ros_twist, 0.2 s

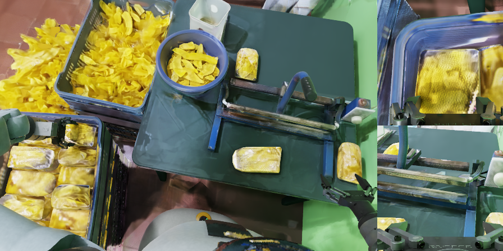R 318 -362 182, 77 15 -62, 17 -98 -3, 103. L 362 545 -7, 25 -22 -94, -97 -9 -24, 72. Camera 110 63 1027, 33 5 -94, 16 -99 0

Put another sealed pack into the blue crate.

right_twist: {linear: {x: 0.054, y: -0.097, z: -0.092}, angular: {x: -0.03, y: 0.13, z: -0.19}}
right_gripper: {position: 0.103}
left_twist: {linear: {x: 0.001, y: 0.003, z: -0.061}, angular: {x: 0.00, y: 0.00, z: 0.00}}
left_gripper: {position: 0.055}
